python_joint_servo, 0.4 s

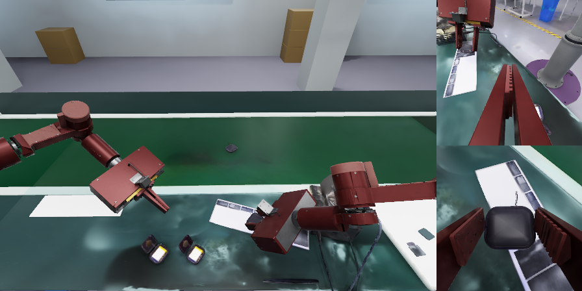R joints 39 66 -28 -105 58 35 52, 590 -102 66, 45 46 -76, 76 -65 6, 49. L joints -20 58 -5 -69 -145 83 90, 565 145 158, -45 -76 -47, -86 52 -1, 0. Base. Camera 255 0 612, 78 1 -63, 1 -100 0
right.servo_j([0.687, 1.151, -0.483, -1.832, 1.004, 0.618, 0.902])
right.gripper.move(0.049)
left.servo_j([-0.349, 1.020, -0.089, -1.211, -2.532, 1.448, 1.563])
left.gripper.move(0.000)
base.move(0.000, 0.000, 0.000)

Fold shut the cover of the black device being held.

right.servo_j([0.773, 0.819, -0.317, -1.828, 1.349, 0.812, 0.516])
right.gripper.move(0.006)
